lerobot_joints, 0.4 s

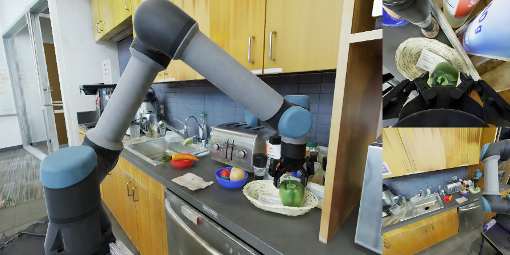R joints -215 -58 95 -127 -90 -90, 598 -252 83, 0 0 -100, 82 -57 0, 85. Camera -55 -538 416, 61 77 -19, 78 -63 -2
{"j1.pos": -214.8, "j2.pos": -58.2, "j3.pos": 95.4, "j4.pos": -126.8, "j5.pos": -89.8, "j6.pos": -89.8, "grip.pos": 100}

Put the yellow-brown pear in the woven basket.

{"j1.pos": -214.9, "j2.pos": -61.3, "j3.pos": 93.7, "j4.pos": -122.4, "j5.pos": -89.9, "j6.pos": -89.8, "grip.pos": 100}
